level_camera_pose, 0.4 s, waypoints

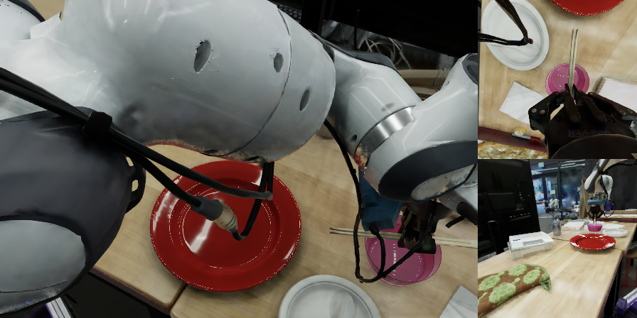R 259 644 356, 1 100 1, 12 -1 99, 12. Camera 719, 0 78 62, 100 0 0
R565661339501600501512499599012

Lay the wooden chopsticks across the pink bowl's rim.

R567663338500600500512500599000
